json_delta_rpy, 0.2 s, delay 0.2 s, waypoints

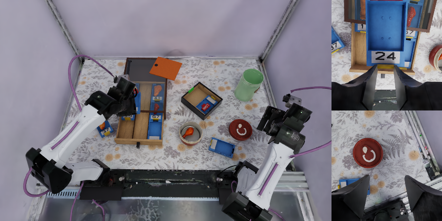R 175 -409 216, 63 -29 -72, -42 -91 0, 64. L 250 172 217, 57 -5 -82, 9 -99 12, 29. Camera -174 -3 966, 49 3 -87, 1 -100 -2

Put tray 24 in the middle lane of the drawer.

{"right": {"position": {"x": 0.4, "y": 0.2, "z": 0.1}, "rotation": {"roll": -0.2, "pitch": -0.2, "yaw": 0.1}, "grip": 0.74}, "left": {"position": {"x": -49.5, "y": -5.6, "z": -37.4}, "rotation": {"roll": -7.9, "pitch": 6.3, "yaw": -4.2}, "grip": 0.00}}
